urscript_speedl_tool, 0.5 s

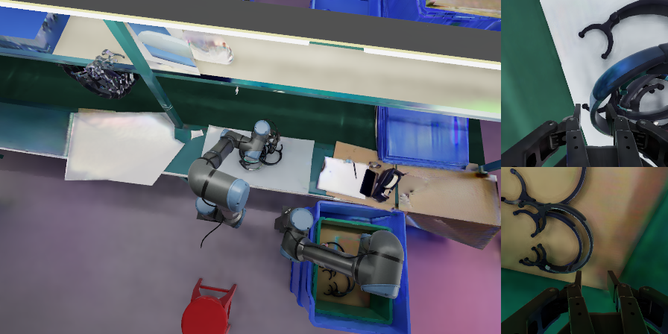R 691 1559 -284, 3 97 -24, 99 1 14, 35. L 88 1325 563, 11 97 23, -42 26 -87, 34. Camera 1429, 0 96 27, 100 0 0

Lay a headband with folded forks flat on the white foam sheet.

speedl(in_tool([0.032, 0.008, -0.273, 0.06, 0.05, -0.03]), a=5) # right
rq_move(155) # right
speedl(in_tool([-0.001, 0.000, 0.006, 0.00, 0.00, 0.00]), a=5) # left
rq_move(255) # left
